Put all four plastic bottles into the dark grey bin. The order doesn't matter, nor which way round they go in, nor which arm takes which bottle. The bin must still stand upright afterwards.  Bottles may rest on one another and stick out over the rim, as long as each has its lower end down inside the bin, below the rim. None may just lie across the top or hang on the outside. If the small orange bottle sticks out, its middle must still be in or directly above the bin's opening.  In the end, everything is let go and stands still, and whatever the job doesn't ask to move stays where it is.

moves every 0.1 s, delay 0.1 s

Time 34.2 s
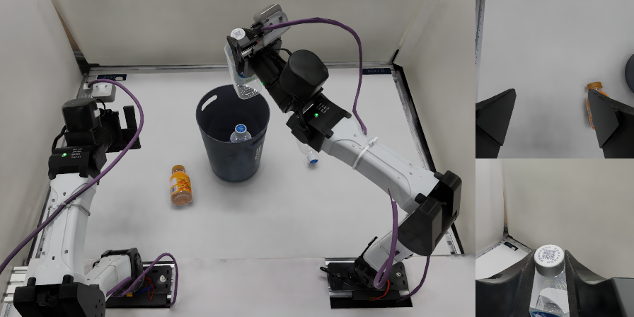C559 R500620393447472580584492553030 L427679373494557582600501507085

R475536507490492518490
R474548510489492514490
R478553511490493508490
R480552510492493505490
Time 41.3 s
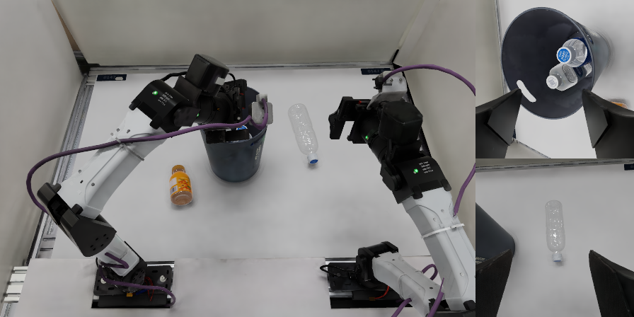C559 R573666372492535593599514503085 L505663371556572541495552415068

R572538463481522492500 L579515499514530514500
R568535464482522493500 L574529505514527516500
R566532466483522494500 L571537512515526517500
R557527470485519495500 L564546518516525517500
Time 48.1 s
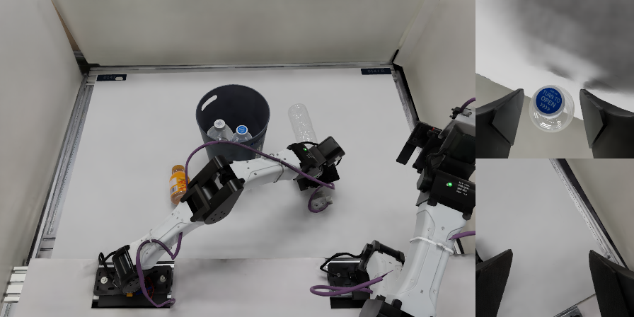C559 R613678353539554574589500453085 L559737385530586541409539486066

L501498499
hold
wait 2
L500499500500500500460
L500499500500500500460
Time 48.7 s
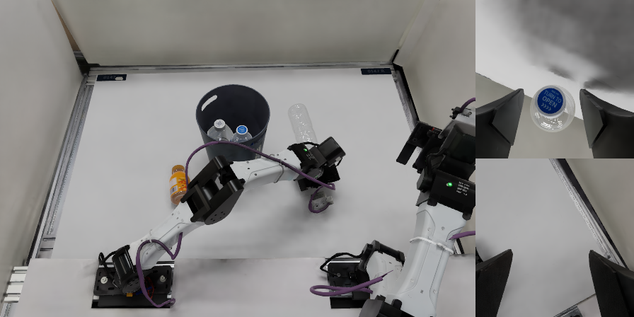C559 R613678353539554574589500453085 L559737385531586541409539486055

L500499500500500500460
L500499500500500500471
L500499500500500500472
L500499500500500500472
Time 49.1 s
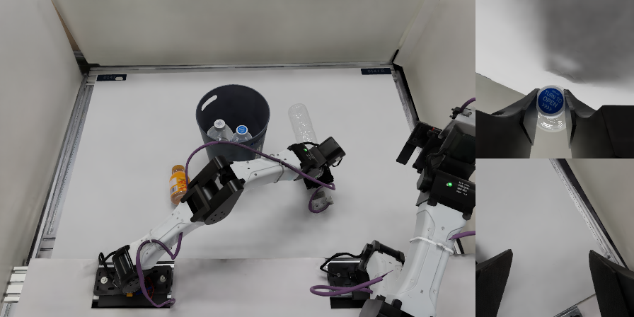C559 R613678353539554574589500453085 L559737385531586541409539486028

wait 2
L498496499500500501490
L497494498
L496486498499499501490
L496478498498498500490
L496459500498494496490
L497440502498491491490
L497417505499487483490
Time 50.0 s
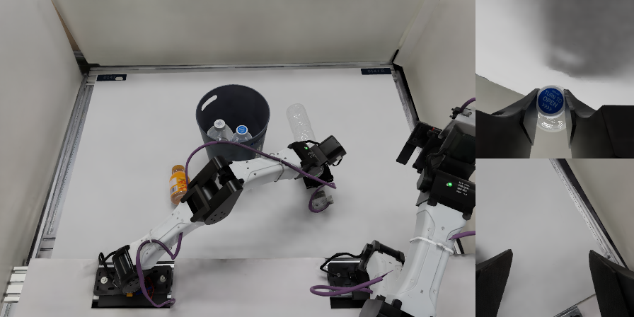C559 R613678353539554574589500453085 L559734384529587541409538482028

L495398507500484477490
L493381510501483471490
L493372511502482466490
L488373512501483464490
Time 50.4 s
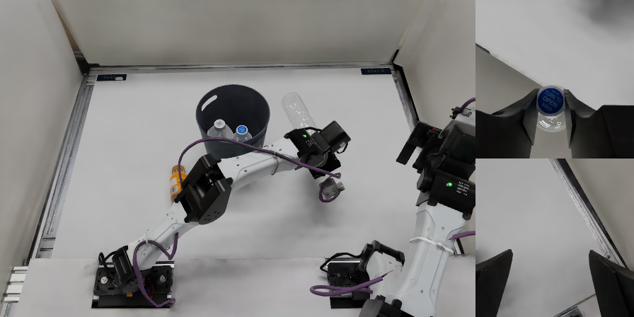C559 R613678353539554574589500453085 L559710385539580546422555471028

L483380513500484463490
L477388512499485462490
L474390510499486461490
L469392508499487458490
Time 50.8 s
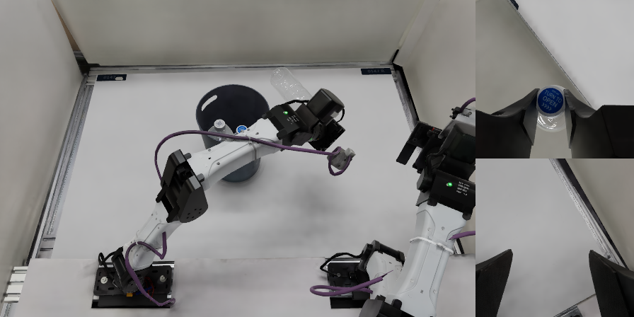C559 R613678353539554574589500453085 L553681389552566554447575460028

L465396505499487457490
L460404503498487456490
L458406503498487455490
L457411500497487454490
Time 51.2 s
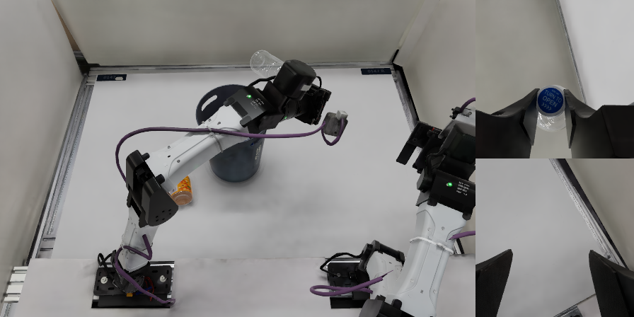C559 R613678353539554574589500453085 L540657391563547562482586453028

L456414499496487453490
L455421496494488452490
L455427494492488451490
L456437493489489451490
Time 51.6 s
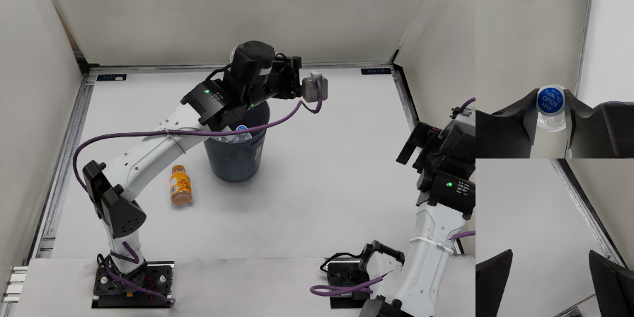C559 R613678353539554574589500453085 L525639390566526571524582448028

L457443492487490451490
L460453491485491451490
L462460490483492452490
L466467490483493455490
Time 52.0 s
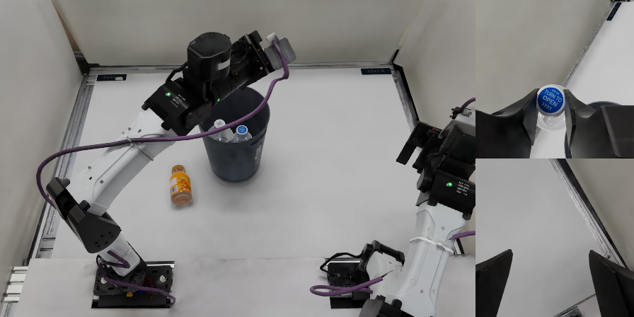C559 R613678353539554574589500453085 L511629389562511578560556444028

L469471491483494458490
L474476492486495463490
L478480492488497468490
L484483493492498475490
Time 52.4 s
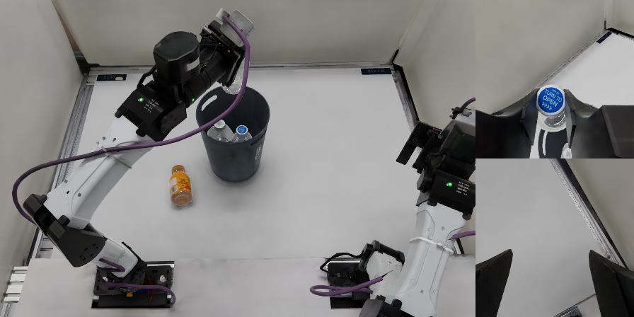C559 R613678353539554574589500453085 L502625387557506582579523444028

L488484495495499480490
L493484496499500486490
L496485497501501490490
L498484497503502493490
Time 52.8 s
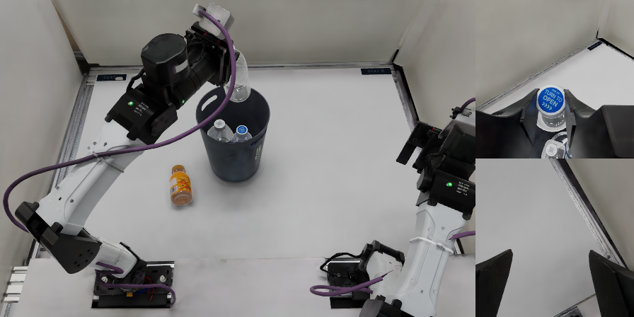C559 R613678353539554574589500453085 L500625387555505584583509445028

L498484497504502494490
L497484497504502495490
L497484497505502495490
L497485497505501496490
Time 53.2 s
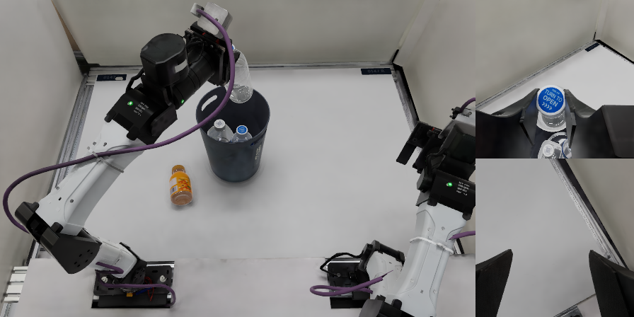C559 R613678353539554574589500453085 L499624387555504583583507445028

L499488497504501497490
L500492498502501498490
L501498500
L501502501
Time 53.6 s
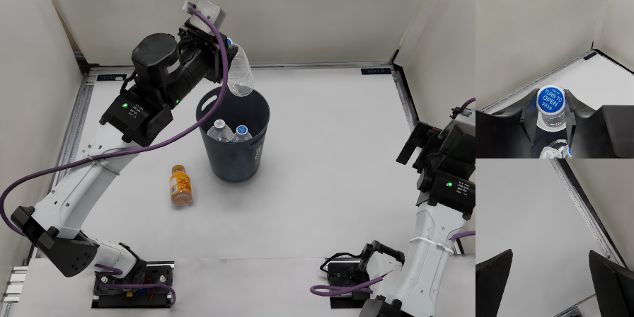C559 R613678353539554574589500453085 L499621386556498583582506444028

L500502502
L500502502
L500502502
L501502502
L501502501
L501502501
L501502501
L500502501
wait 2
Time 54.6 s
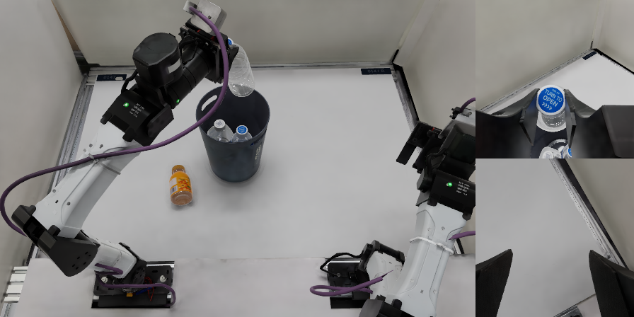C559 R613678353539554574589500453085 L499622386557499582582506444028

hold
hold
hold
hold
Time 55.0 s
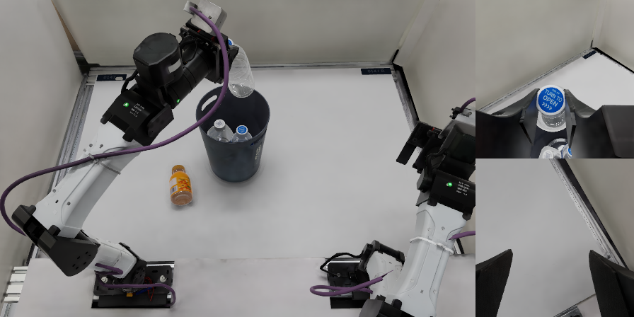C559 R613678353539554574589500453085 L499622386557500582582506444028

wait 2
L500505501499499501490
L500511503498499503490
L502523506496499505490
L504534510494499506490
L507549515491499508490
L509563519489498509490
L511570521488498509490
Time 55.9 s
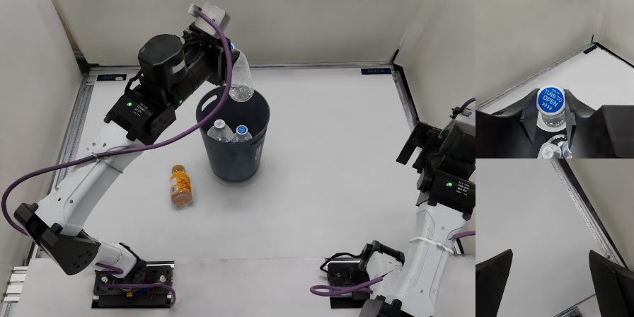C559 R613678353539554574589500453085 L500629388556506583582507444028

L510570520488498508490
L509564520490498506490
L508559519491498504490
L507558518492498502490
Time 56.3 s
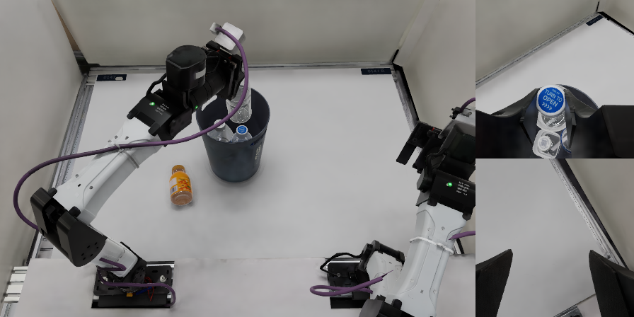C559 R613678353539554574589500453085 L503649393554522581582507443028

L507558517492498501490
L506560516493499501490
L505560515493499501490
L503556513494499501490
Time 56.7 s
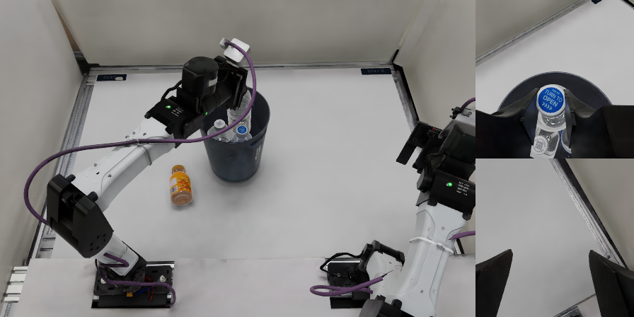C559 R613678353539554574589500453085 L504667398551532580583504445028

L503551510494499501490
L503541507496500501490
L503534505497500500490
L502528503
